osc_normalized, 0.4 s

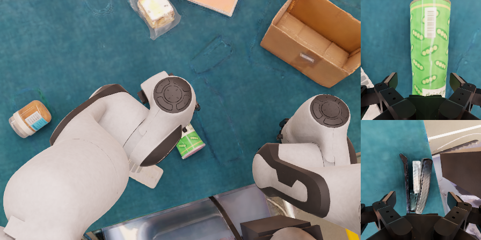R 249 -277 56, -15 5 -99, -97 20 16, 85. L 388 -20 58, 2 2 -100, 34 -94 -1, 85. Camera 215 -5 1077, 17 -4 -98, -20 -98 0

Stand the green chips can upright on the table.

[0.003, 0.005, -0.081, -0.005, -0.005, 0.008, -1.00, 0.001, 0.003, -0.037, 0.000, 0.000, 0.000, -1.00]
